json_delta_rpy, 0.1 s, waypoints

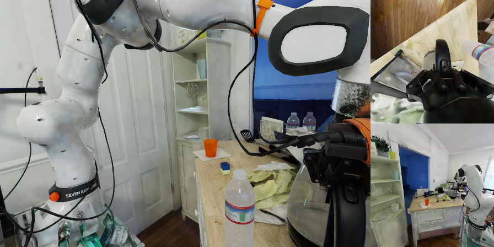R 609 269 172, -8 20 -98, -96 -27 3, 40. Camera 615 -129 385, -69 70 -21, 72 69 -5

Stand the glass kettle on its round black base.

{"arm": {"position": {"x": 0.1, "y": -0.6, "z": -3.3}, "rotation": {"roll": 0.4, "pitch": -1.2, "yaw": -0.9}, "grip": 0.00}}
